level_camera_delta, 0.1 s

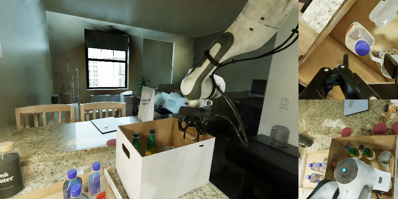R 222 322 673, 1 100 0, -93 1 36, 61. Camera 549, 1 19 98, 100 -4 0

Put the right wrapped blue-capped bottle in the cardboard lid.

R500500499500500500499
